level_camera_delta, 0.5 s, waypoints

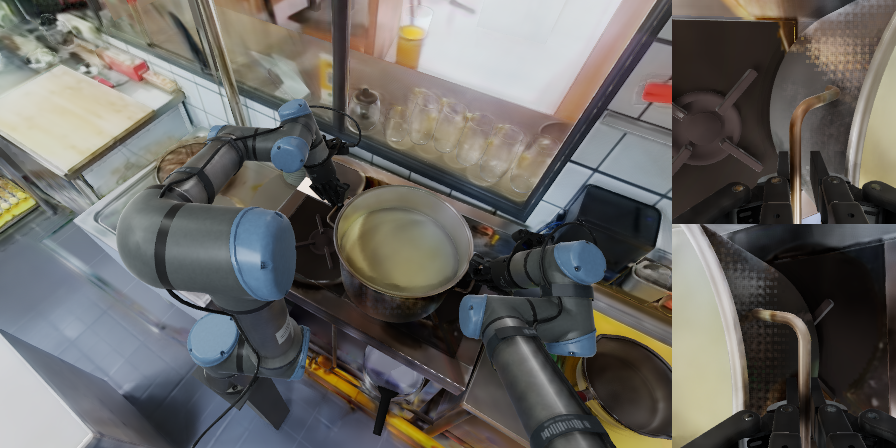R 342 812 427, -26 89 37, 76 42 -49, 9. L 8 812 652, 36 91 -22, 76 -42 -50, 16. Camera 1006, 0 81 59, 100 0 0

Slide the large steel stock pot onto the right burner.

R506497497501500500491 L505501495500500500499
